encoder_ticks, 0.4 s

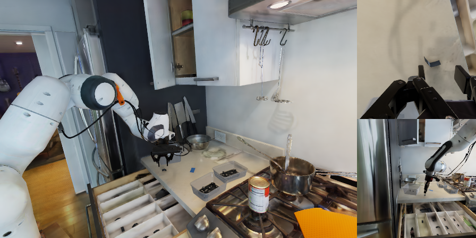R joints 0 39 10 -101 6 147 -45, 679 131 54, 9 18 -98, -72 69 5, 46. Camera 6 -579 580, 75 62 -25, 62 -78 -9
2046,2490,2161,896,2117,3723,1533,46

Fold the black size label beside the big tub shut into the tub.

2173,2551,2052,1028,2047,3582,1725,46
